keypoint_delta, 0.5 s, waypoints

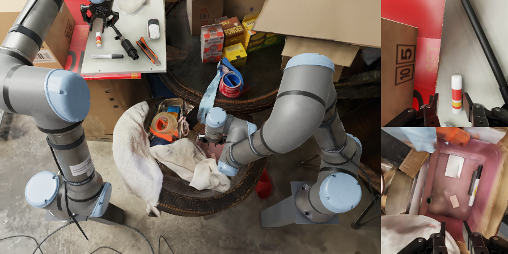R 88 1247 457, 1 100 2, 100 -1 -10, 29. L -377 837 788, -42 90 -10, 89 43 13, 41. Camera 1137, -1 92 40, 100 1 0

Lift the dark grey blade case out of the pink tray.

R507520496521502502512496504 L500500500496498500504502501
